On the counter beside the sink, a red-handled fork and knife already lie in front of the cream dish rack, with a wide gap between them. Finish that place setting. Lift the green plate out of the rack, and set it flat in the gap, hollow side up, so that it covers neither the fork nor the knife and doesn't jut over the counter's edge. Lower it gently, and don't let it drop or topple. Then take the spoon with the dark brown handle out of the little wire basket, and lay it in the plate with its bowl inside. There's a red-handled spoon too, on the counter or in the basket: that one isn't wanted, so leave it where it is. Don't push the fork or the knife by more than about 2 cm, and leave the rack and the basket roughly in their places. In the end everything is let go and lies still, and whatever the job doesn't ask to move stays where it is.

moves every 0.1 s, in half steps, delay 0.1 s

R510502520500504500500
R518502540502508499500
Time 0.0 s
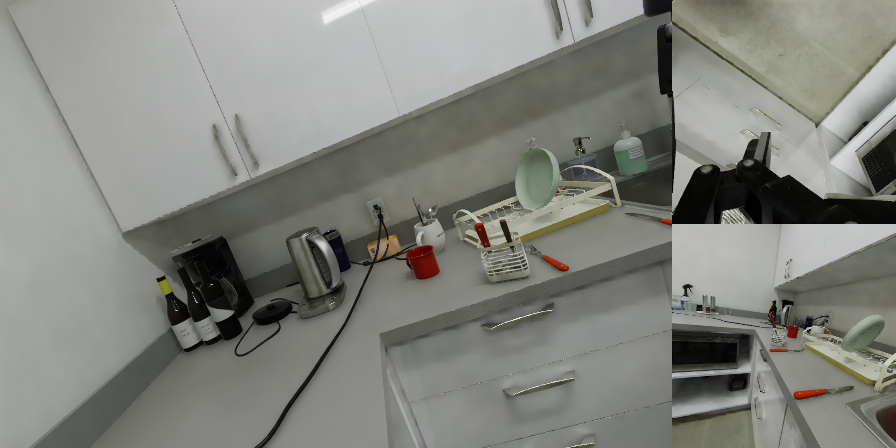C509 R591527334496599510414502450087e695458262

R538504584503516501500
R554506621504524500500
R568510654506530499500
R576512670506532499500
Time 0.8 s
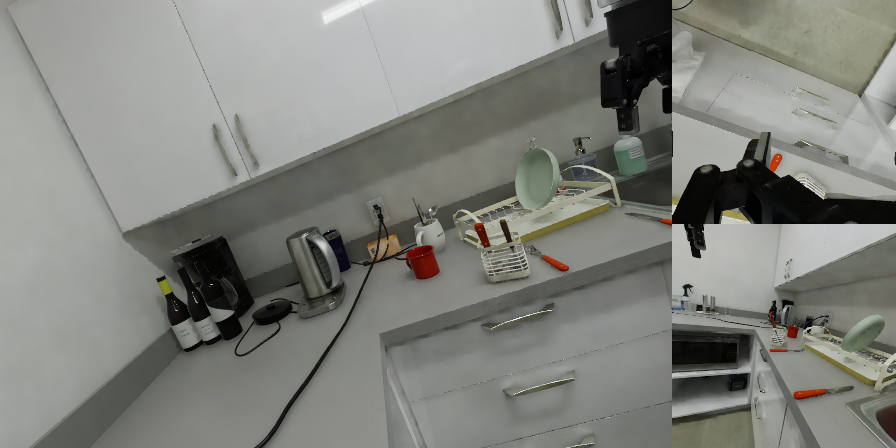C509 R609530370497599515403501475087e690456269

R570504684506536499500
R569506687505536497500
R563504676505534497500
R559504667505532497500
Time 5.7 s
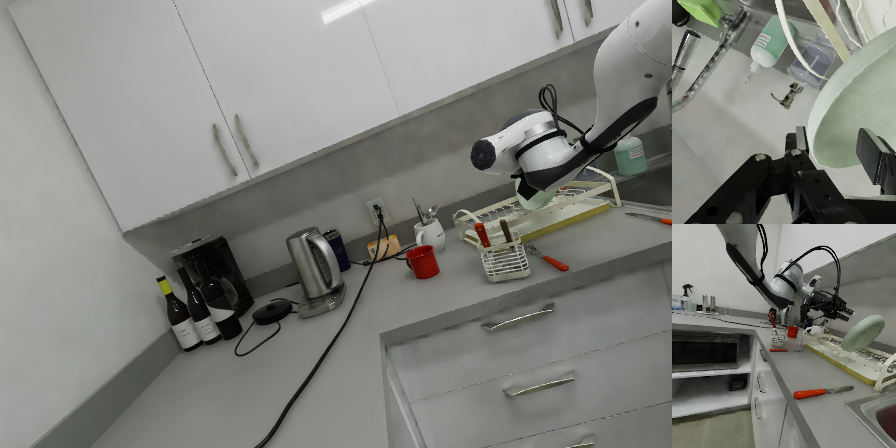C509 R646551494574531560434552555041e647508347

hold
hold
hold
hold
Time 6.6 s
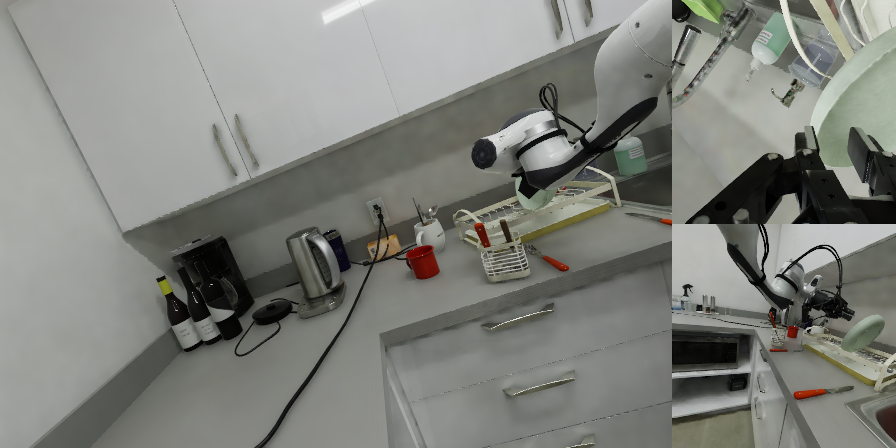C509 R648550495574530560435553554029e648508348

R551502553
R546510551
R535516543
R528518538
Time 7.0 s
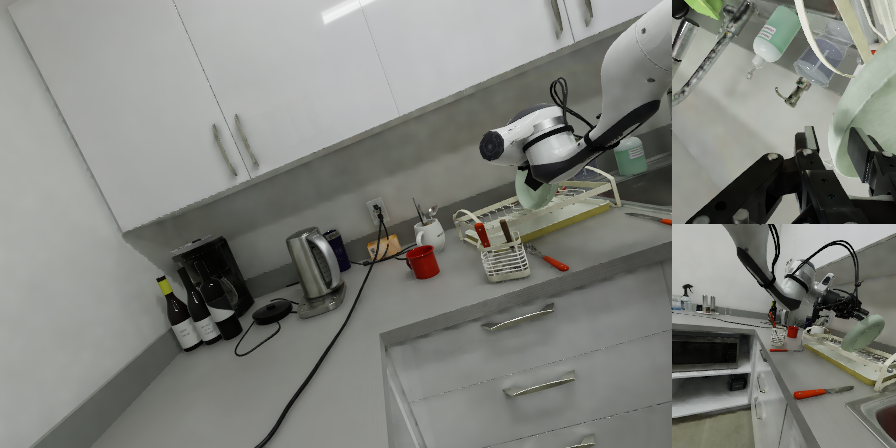C509 R656549502574531560434554553029e652513352

R513514527
R504508518
R496504511
R496502506
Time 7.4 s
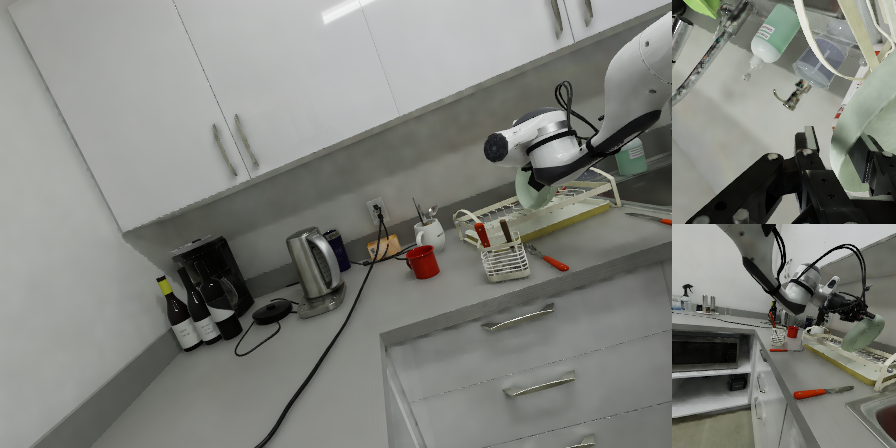C509 R659551505574531560435554553029e654518354

R498500505
R500502504
R502502504
R501504502
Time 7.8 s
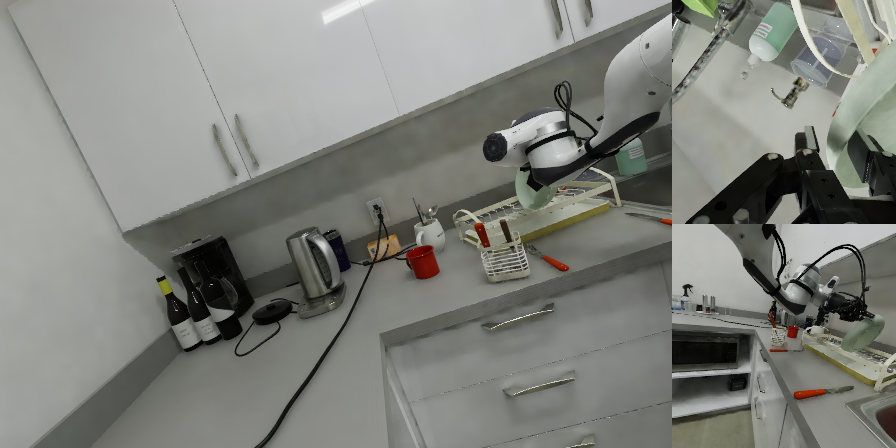C509 R659551506574531560434553553029e654519354

hold
R500502500500500500490
R500500500500500500490
R500500500500500500493
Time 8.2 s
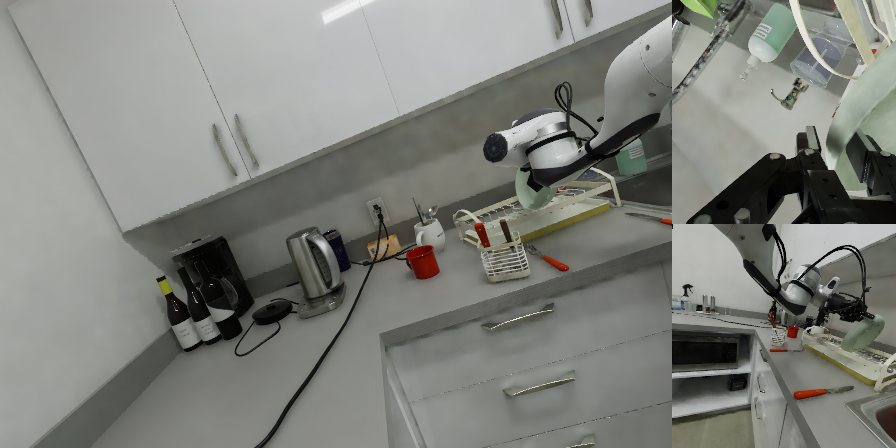C509 R659551506574531560434553553023e654520355

hold
hold
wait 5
R500500500500500500479
R500500500500500500479
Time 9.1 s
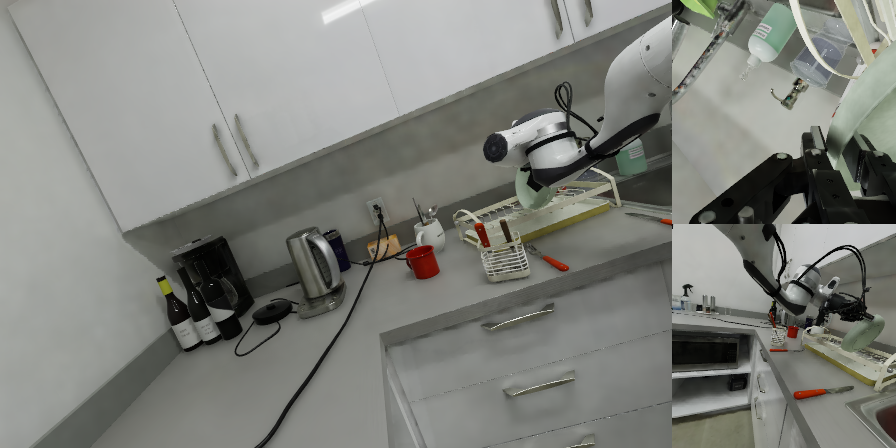C509 R659551506574531560434553553019e654520355

R500500500500500500483
R500498500500500500493
hold
hold
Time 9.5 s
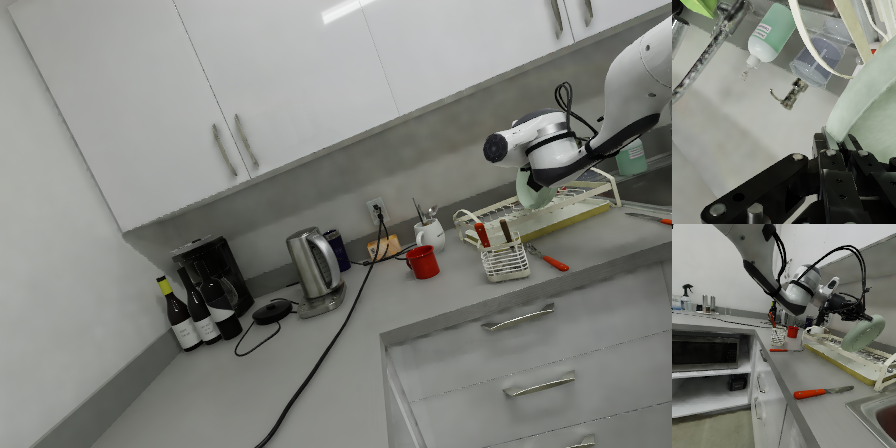C509 R659551506573531560434553553004e654520355

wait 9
R506482499
R515466499
R522446500
R529428499
R538404486501502506496
R544390471502504513496
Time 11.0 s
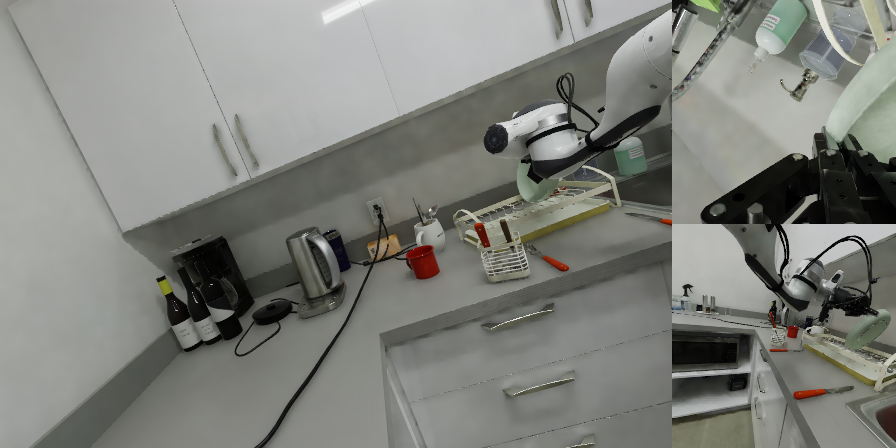C509 R662544507574530560434553554004e655517354

R525436425505512533496
R504488382509518554496
R480542344513524567496
R468572319514528573496
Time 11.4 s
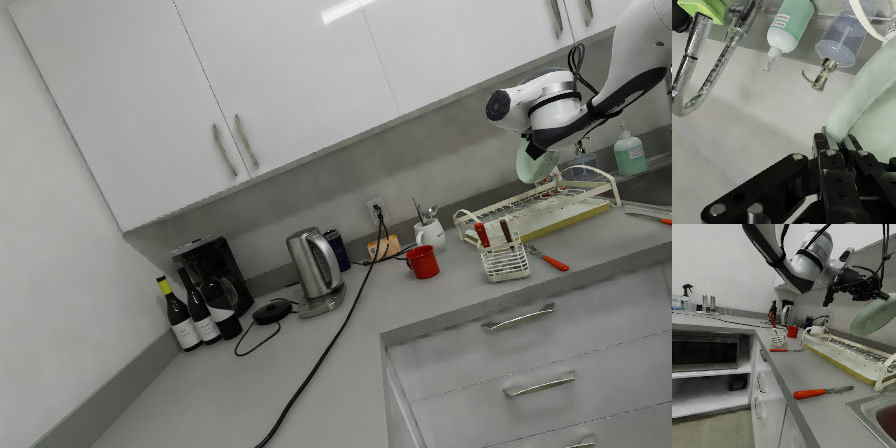C509 R666533502572539558430539560004e657503349

R467590300513530576496
R471598289514530578496
R477602284514530578496
R480606280515532575496
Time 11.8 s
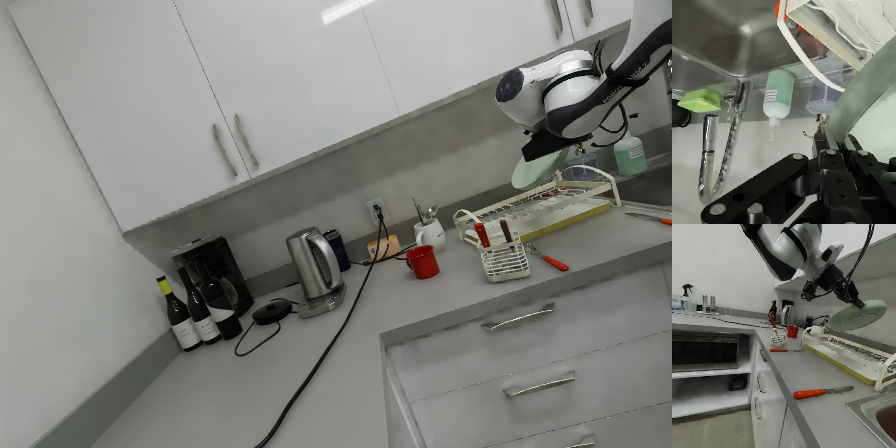C509 R658544482561558554430506572004e660483337

R480610277514532573496
R479612278513530572496
R480606291511528566496
R484598302510526560496
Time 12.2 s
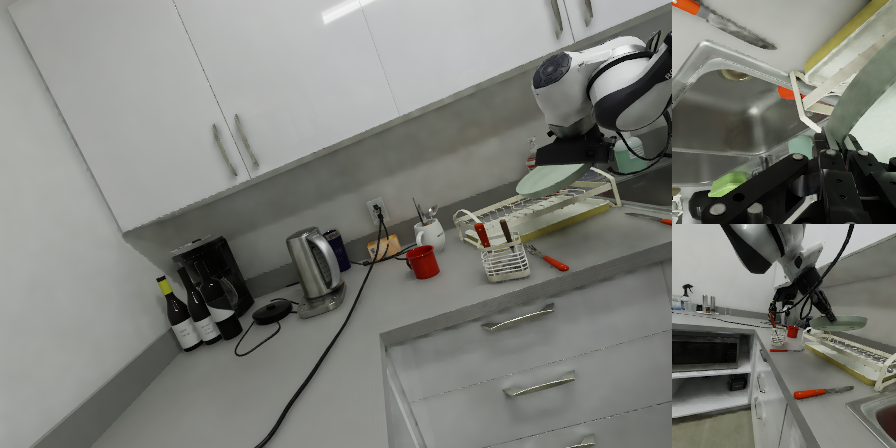C509 R653559459544573553443477579004e666469323

R489574335508522547496
R496554368506518535496
R505532406504512522496
R510516435504508512496
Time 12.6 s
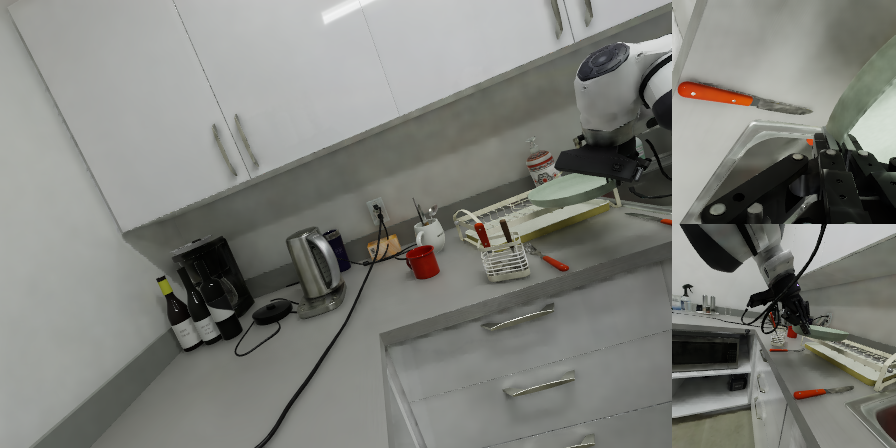C509 R650570441531580552458463583004e671463313

R510510453504506507496
R510508462502506504496
R509508464
R510508466
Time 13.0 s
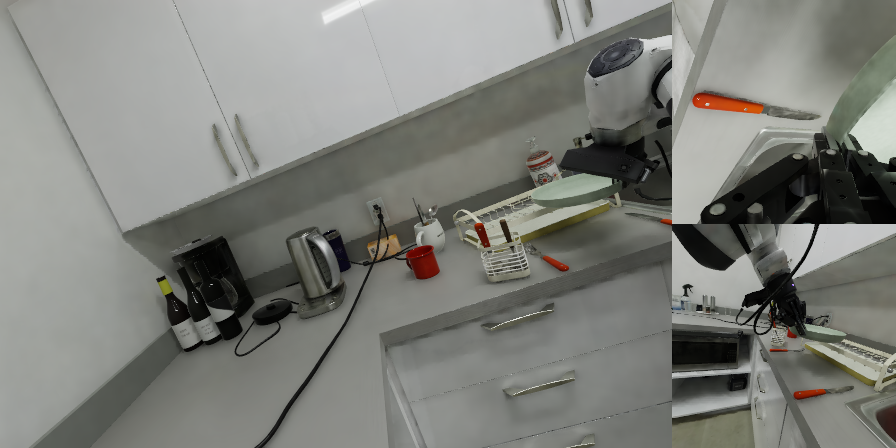C509 R650570438530580552460461583004e672462311

R509508469
R505506475
R503504483
R501502493
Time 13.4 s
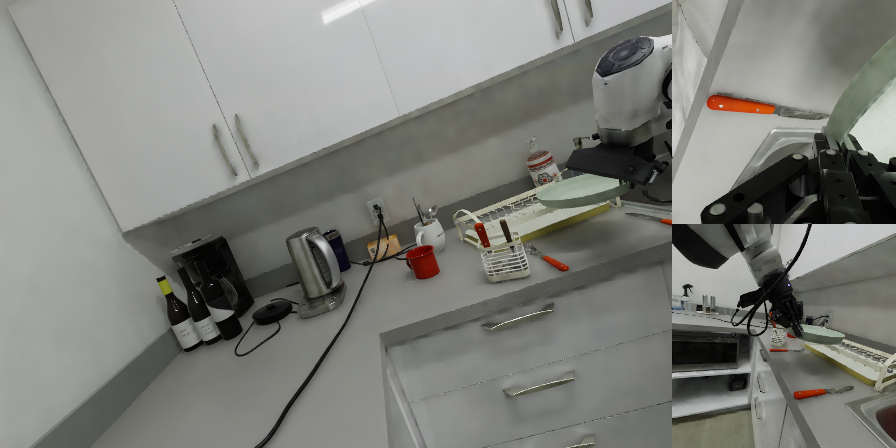C509 R651571434530580552462460583004e673461309

hold
R500500504
R500502504
R498502505
R498502505
R498502505
R498502505
R498502505
R498502505
R499524507
R497546508
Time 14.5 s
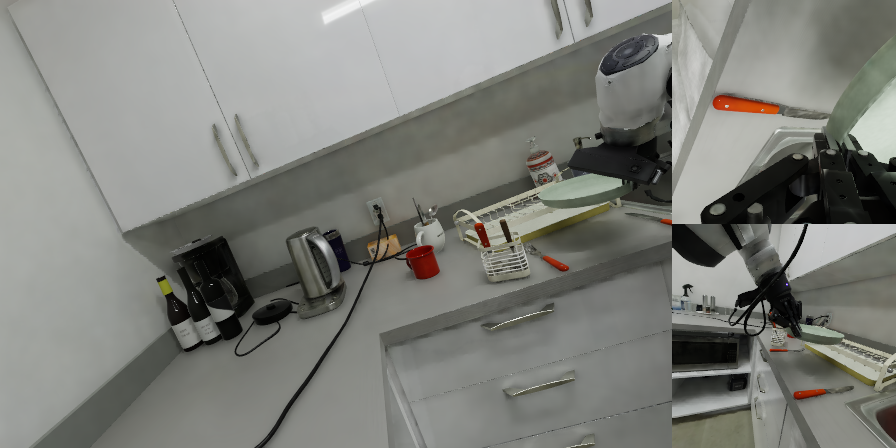C509 R651571433530580552462460584004e673461309

R498590510
R498626510
R500632509
R499626512
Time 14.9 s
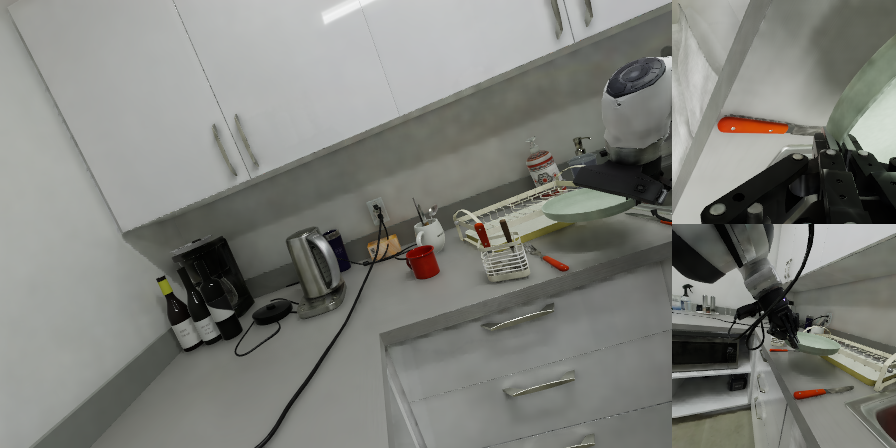C509 R651583433530580552461460583004e671464314

R496590515
R495560516
R495536516
R496526513
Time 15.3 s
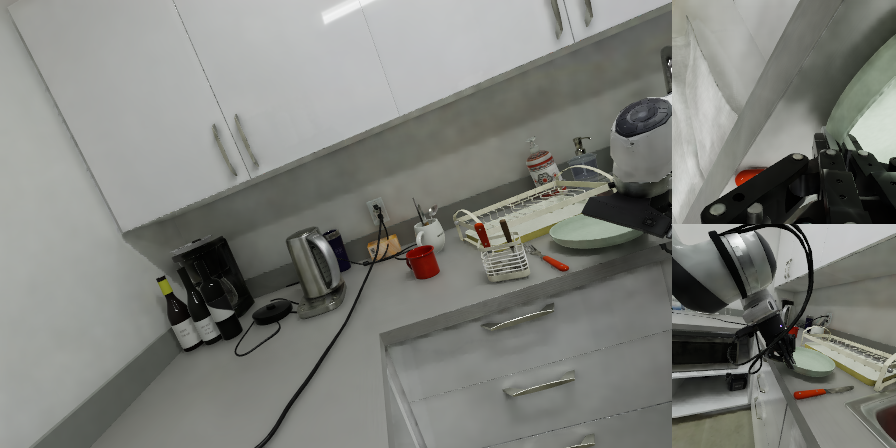C509 R651598433530581551462461584004e666469323

R496516511
R498508510
R497504508
R498502505
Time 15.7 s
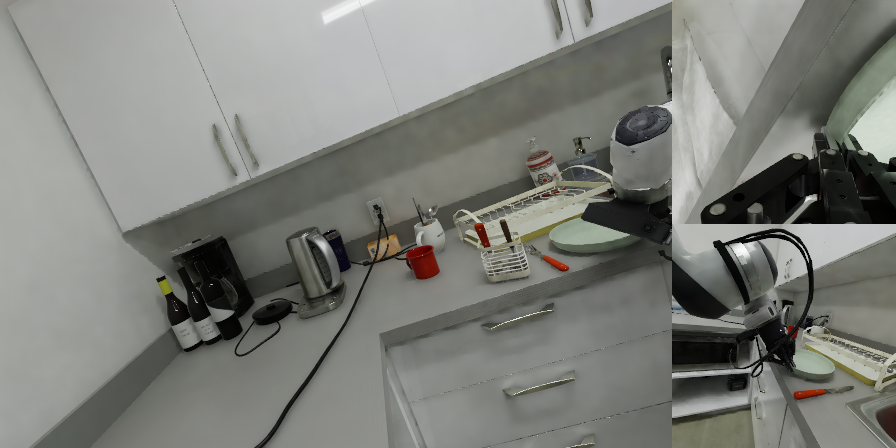C509 R651600433530580551462461584004e665471325

R498502505
R500502504
R500502504
R499502503
hold
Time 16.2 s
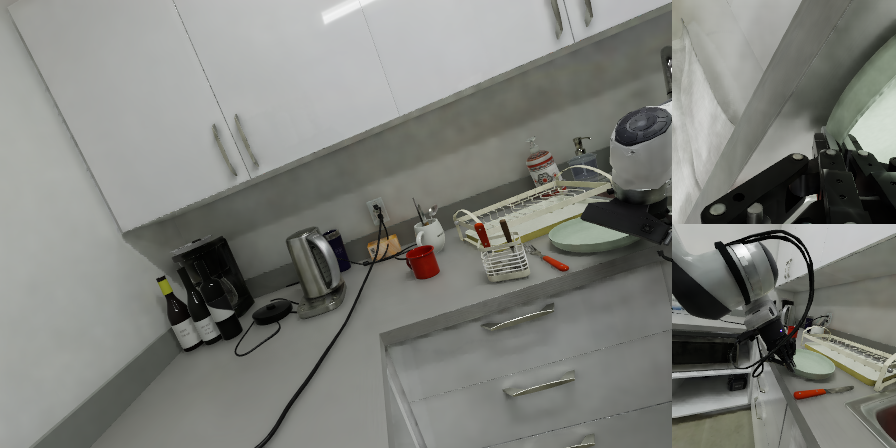C509 R651600434530580552462460584004e665471325

hold
hold
hold
R500502500498500501520
R500502500498500501520
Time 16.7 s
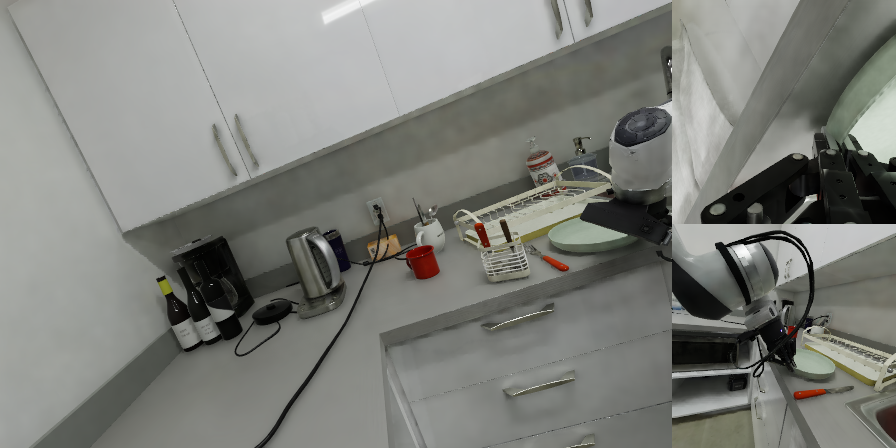C509 R651600434530580552462460584004e664471325

R500502500498500501519
R501502497498500501509
R503502496
R503502496
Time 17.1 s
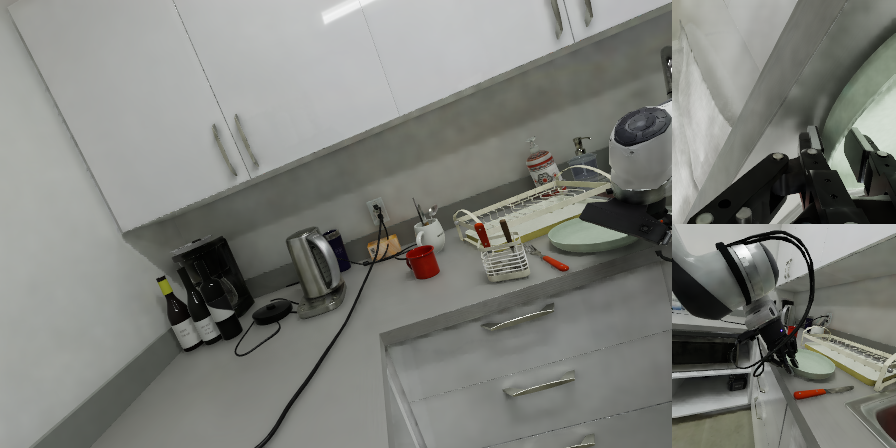C509 R651600434530580552462460584024e664471325

R504502498
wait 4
R494484487
R488470477
R470438466497496499532
R455410455496492500532
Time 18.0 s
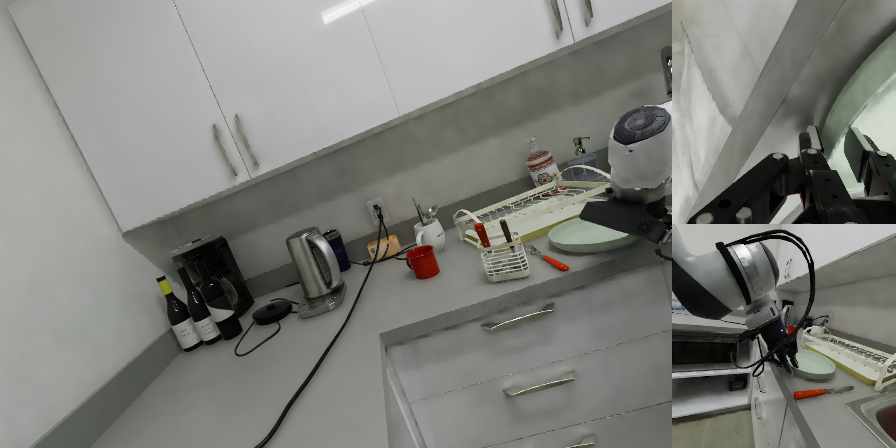C509 R650600434529581551463460584025e665470324

R428384460486482498529
R413368465476474496519
R400362474471468496509
R394364481469464496500
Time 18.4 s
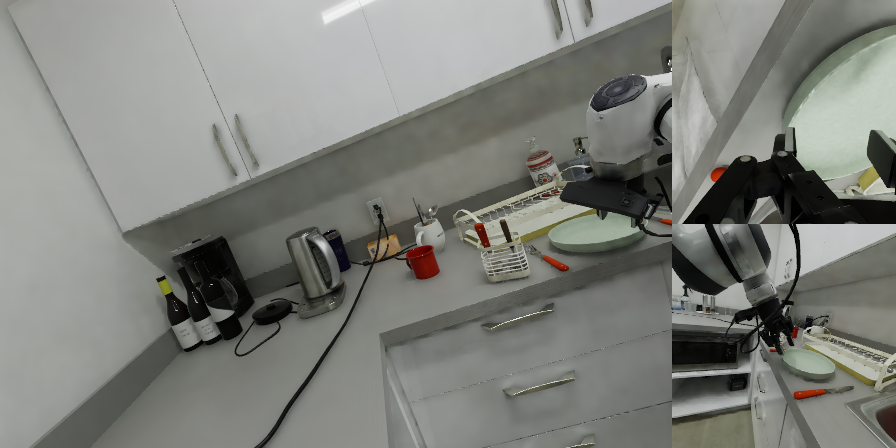C509 R637585432521585547455465583056e667466317

R387376489466462495500
R381388495464460496500
R370404500462460495500
R361416504460460496500
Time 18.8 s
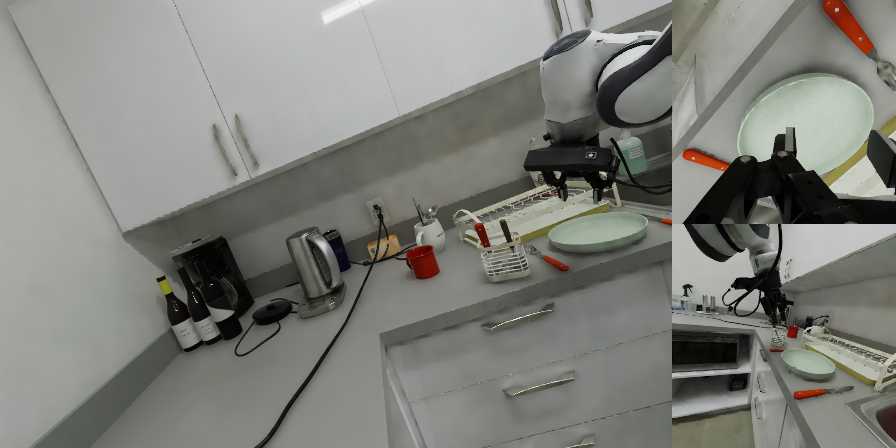C509 R618565431512592537439477576055e667463312

R349434511460458496500
R340450515458458496500
R346464519461462497500
R356472521463466498500
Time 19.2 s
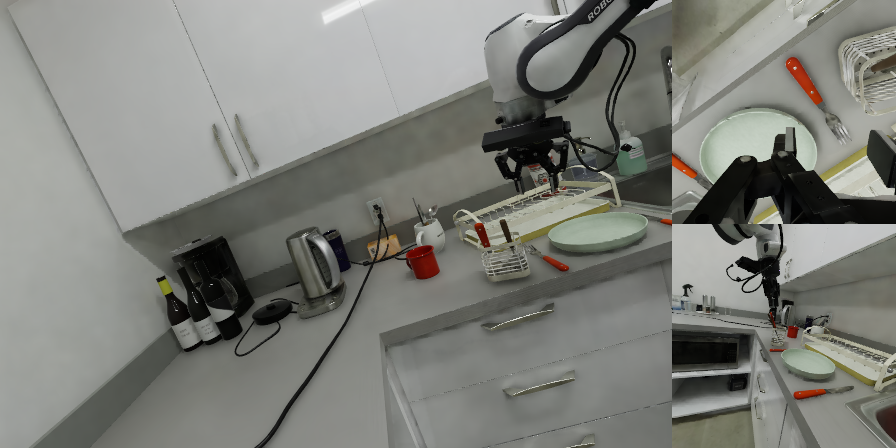C509 R597553430505598522424490564055e661468318

R386482519470474497500
R413486514476480496500
R447492511485488496500
R470492504489494496500
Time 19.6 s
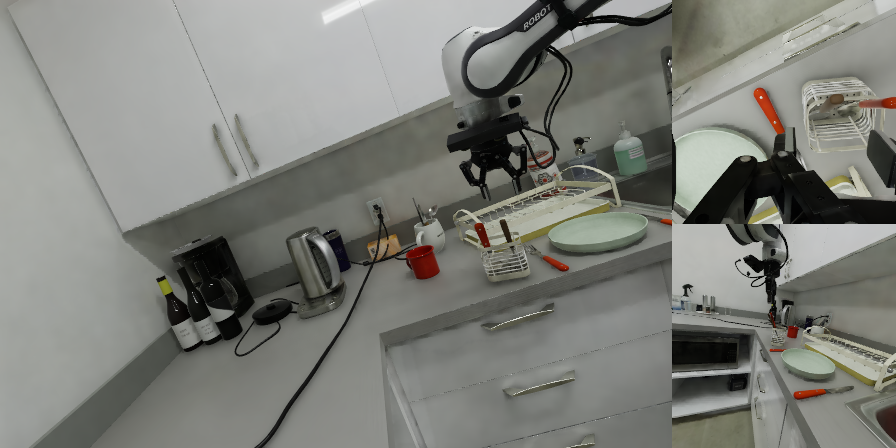C509 R581550433502600510415497553055e653479330

R486492498493498495500
R494490492493500495500
R496488487494502496500
R497490486496502496500
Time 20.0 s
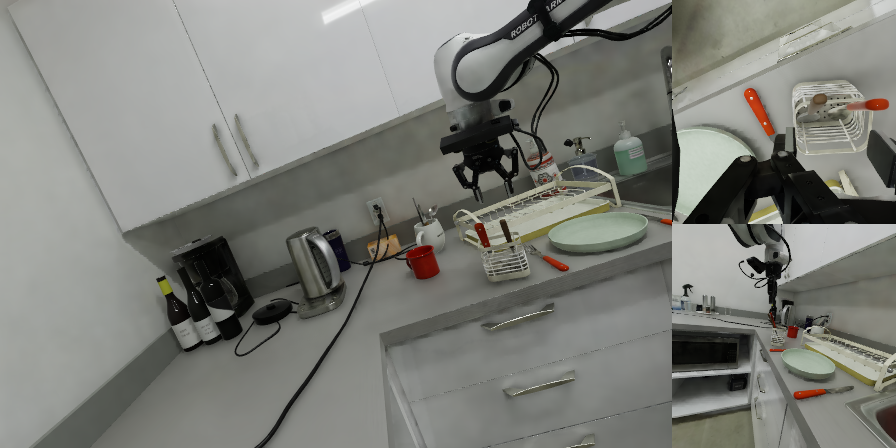C509 R578551434502600508414498552055e650484333

R497492486496502496500
R499496489
R500500496
R503504501
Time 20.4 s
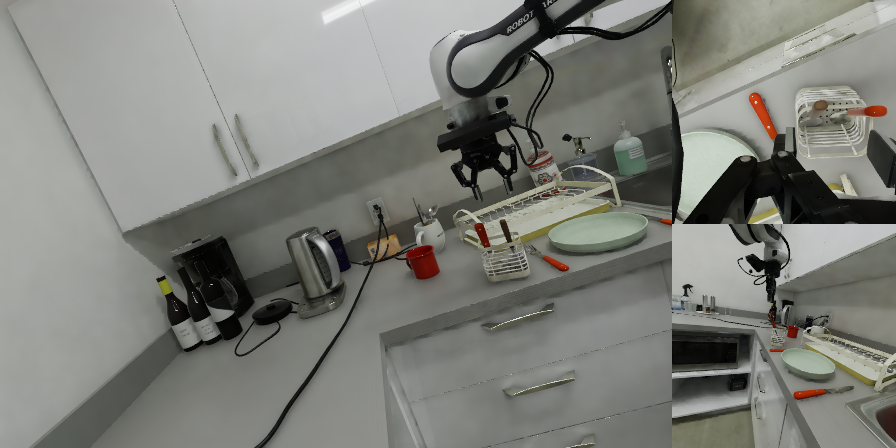C509 R578549432503600506414500551055e649485333

R504504503
R504502503
R505500502
R505498502
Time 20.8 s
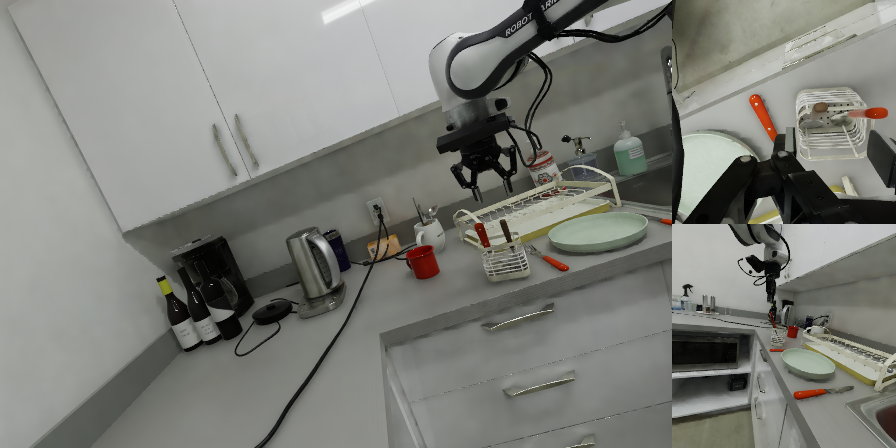C509 R577550433504600505415501552055e649486334

R505498502
R504498500
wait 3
R503520501502494499472
R503540501502490499472
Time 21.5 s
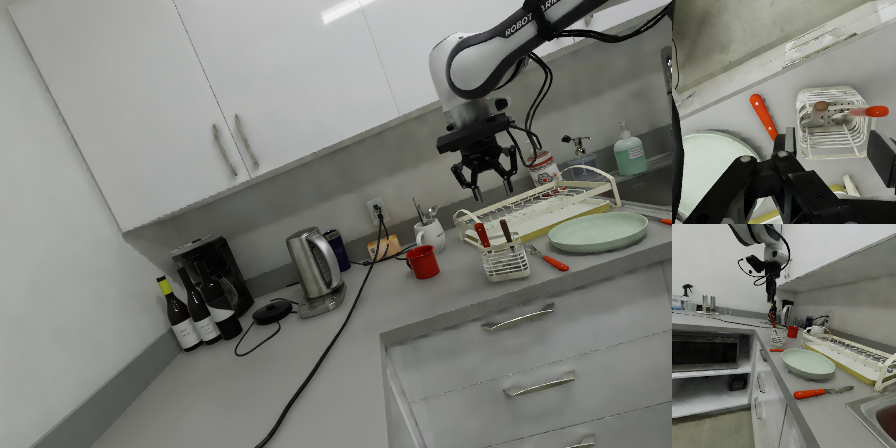C509 R578550433504600505415501553054e649486334

R504570503502486499475
R504594504503482501486
R506596508503484501500
R506588508503488501500
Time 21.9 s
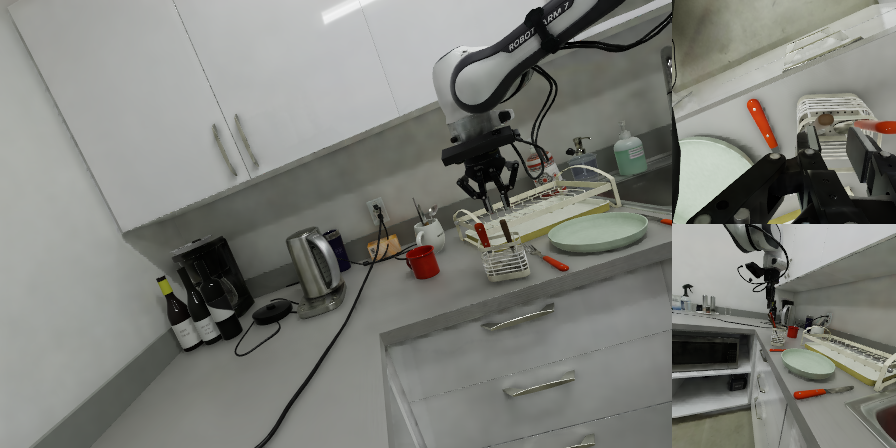C509 R578558433504600505413501550027e649486334

R505566506503490501500
R503546505503492501500
R501526506503492501500
R501514506503494501500
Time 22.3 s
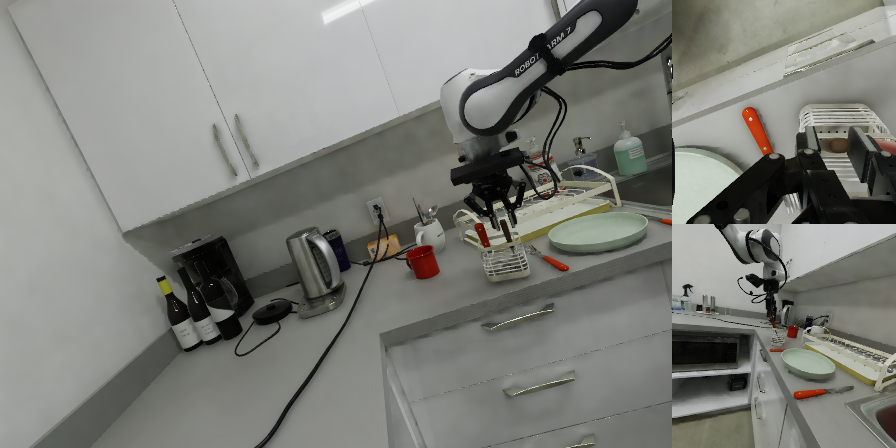C509 R578568433504600504412502548028e649487335

R501510506505494502500
R501508506505494502500
R501508506503494501500
R502508504503494501500
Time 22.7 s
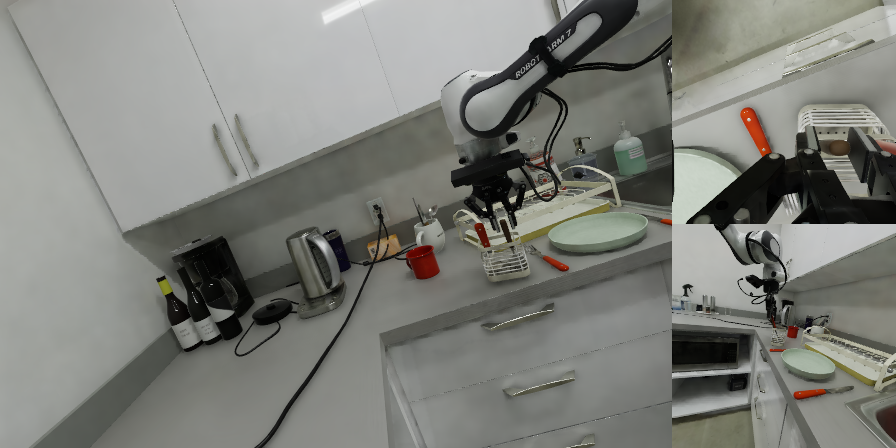C509 R578569433504600505412501548028e649487335

R502506504503494501500
R501504502
hold
R501496497500500500490
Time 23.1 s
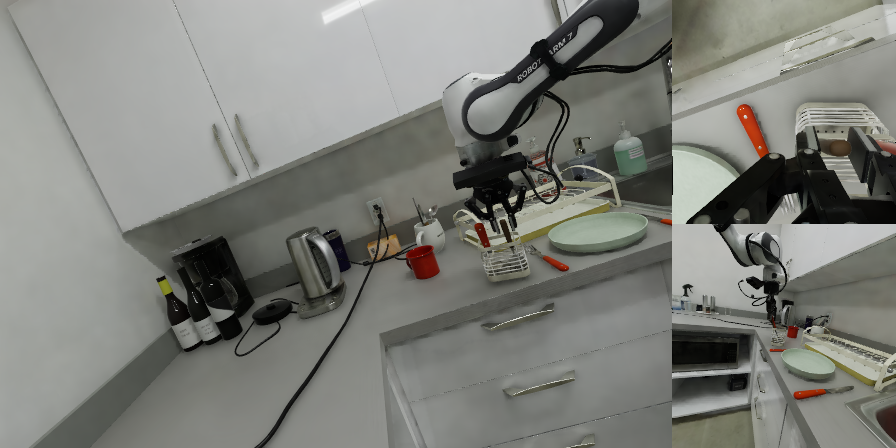C509 R578570434504600506411500546028e649487335

R501494497500500500490
R501494497500500500492
R501496497
hold
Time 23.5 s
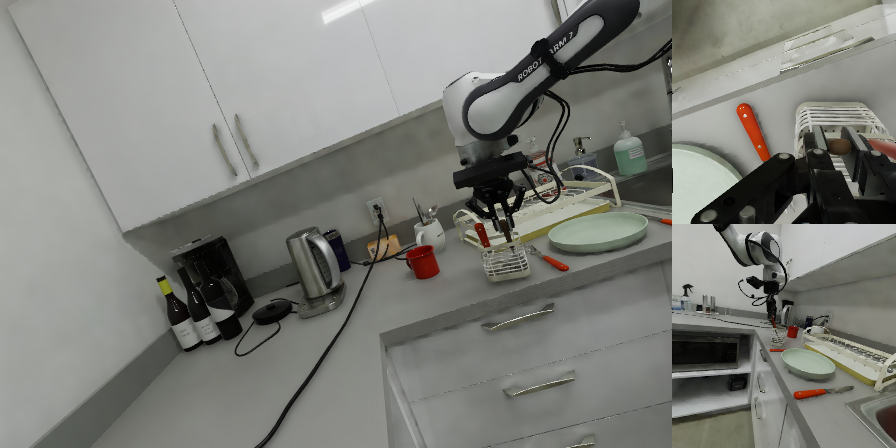C509 R578570434503600506411500545018e649487335

hold
hold
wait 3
R500500500500500500482
R500500500500500500482
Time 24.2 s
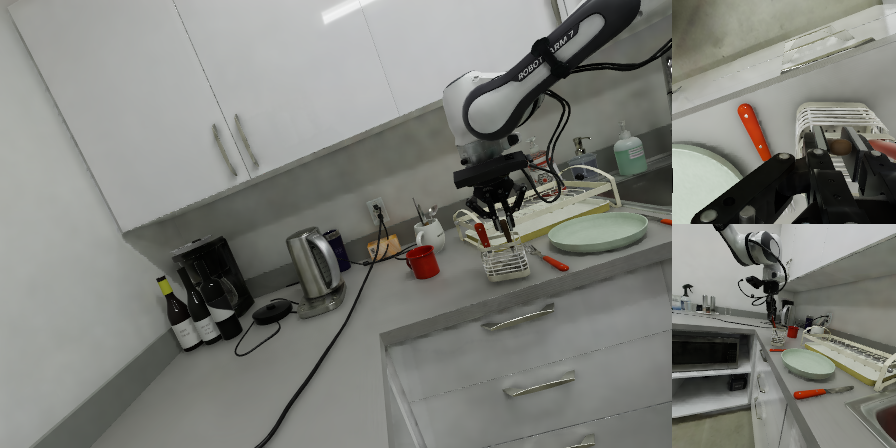C509 R578569434504600506411500545016e649486335

R500500500500500500485
R500500500500500500486
R500500500500500500486
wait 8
R496486496
R493470490
R487448484
R484432477
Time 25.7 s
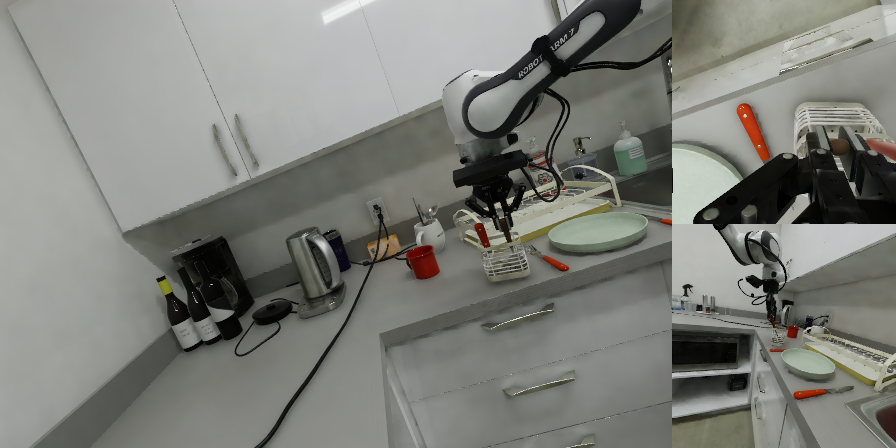C509 R578568433503600507411500545014e649486334

R485408474
R484388472
R486376480
R489372487
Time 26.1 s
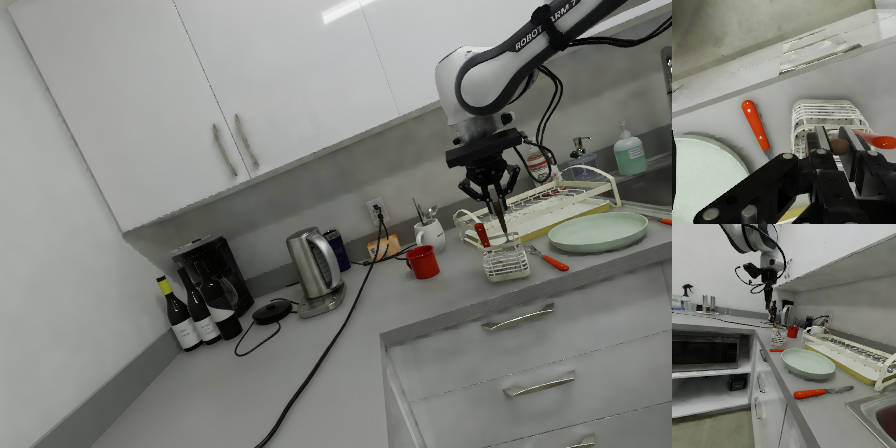C509 R576555430503600507410500544014e650483332

R491396496
R491424500
R489460501
R487486502
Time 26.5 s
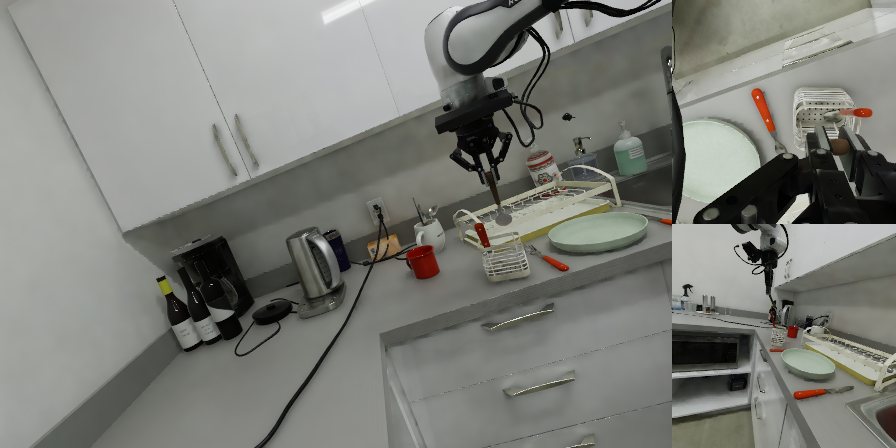C509 R577539429503600508411500545014e650482330

R486500503
R486506503
R486504503
R487500504
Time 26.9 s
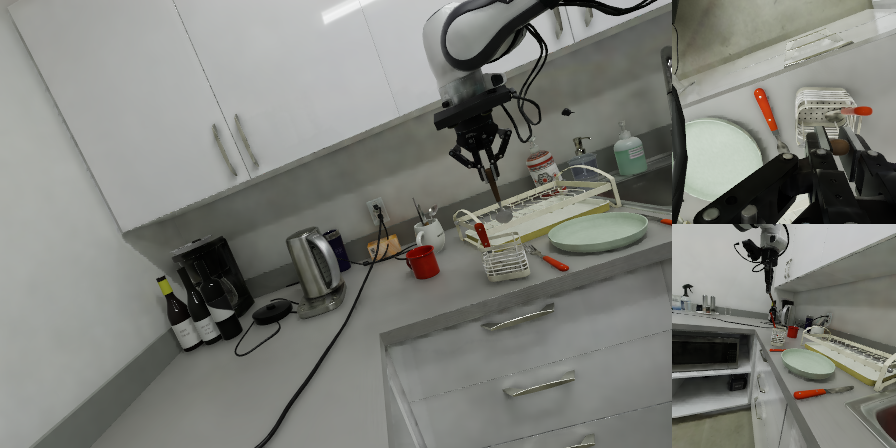C509 R577538428504600507411501545014e649482331

R487492506
R494486505
R496484502
R500488500
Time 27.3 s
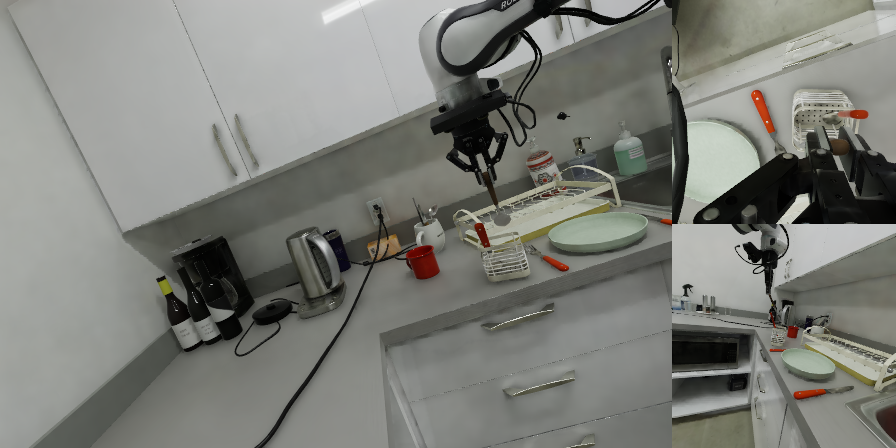C509 R575539429504600506411501545014e647485332

R499496498
hold
R501504497
R501504497
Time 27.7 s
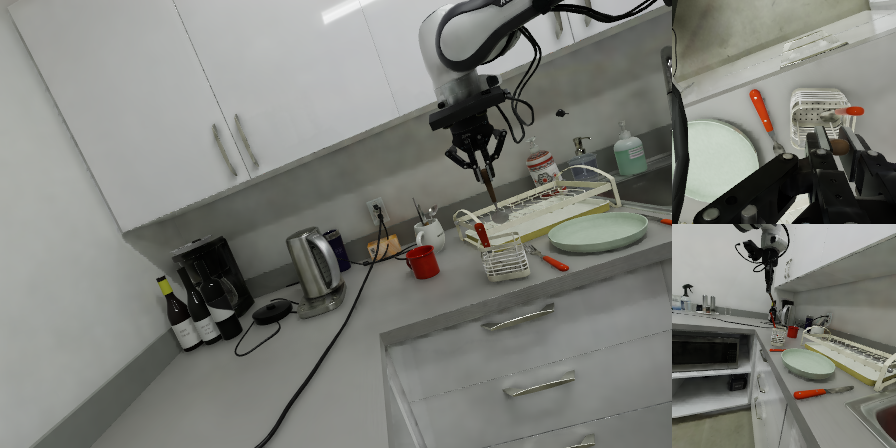C509 R575537429503600506411500545014e647485332

R501502497
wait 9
R521510503507502496490
R538522505513504491490
R577546511531506482490
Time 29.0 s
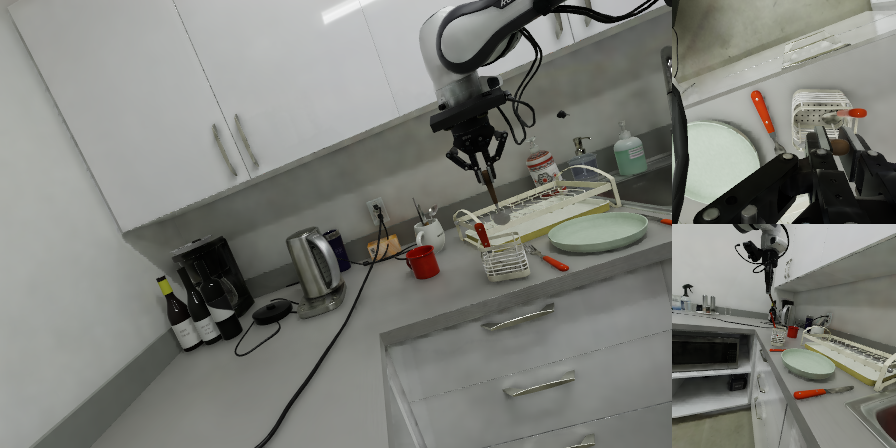C509 R576539429504600506411501546014e648484331

R612564513545508473490
R642586507553508467490
R659600496556508465490
R661612487555506466490
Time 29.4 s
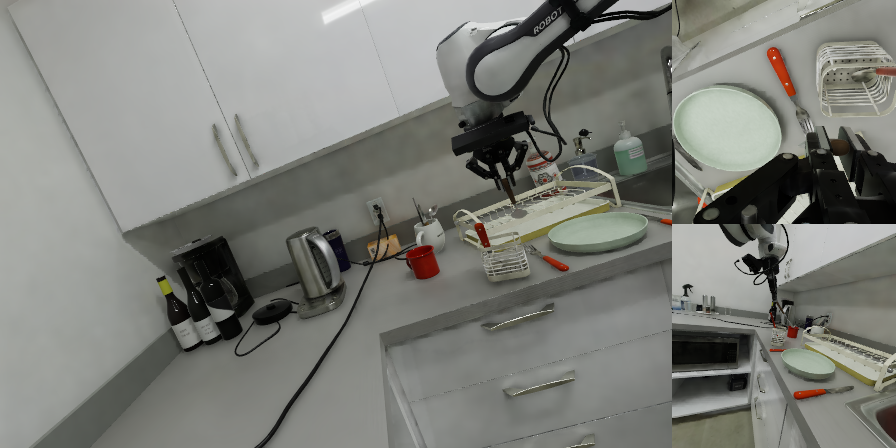C509 R590549436518595526414502551014e653475325

R655618483552504470490
R641622483549502473490
R630624487546502475490
R601624488538498481490
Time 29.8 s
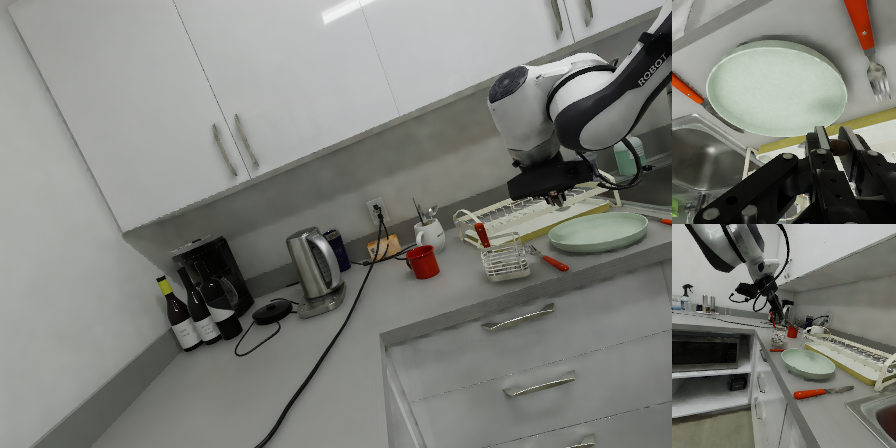C509 R615568437537580548418503558014e657469318

R574624492530496485490
R534606496519494493490
R503590501512494496490
R481566507506492499490
